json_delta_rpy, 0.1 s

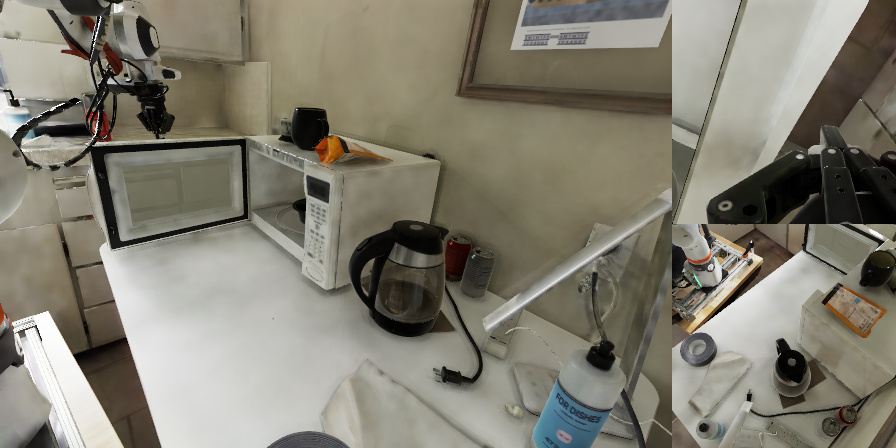R 470 568 291, 9 -1 -100, -31 95 -3, 0. Camera 69 -478 483, 70 60 -39, 67 -74 7

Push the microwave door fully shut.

{"arm": {"position": {"x": -3.2, "y": -13.6, "z": 0.4}, "grip": 0.00}}
